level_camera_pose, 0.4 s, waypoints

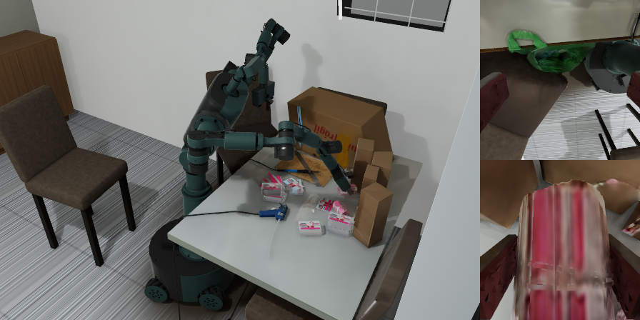R 496 1209 1534, 56 83 7, 11 0 -99, 46. L 121 1052 1991, 2 100 -2, -60 -1 -80, 78. Base. Head -8 63. Camera 1271, 0 56 83, 100 0 0
R624802633556583507511500401046 L530763748502600498440499420078 B500500500 E500500

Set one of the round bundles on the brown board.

R601798663551583522539501408034
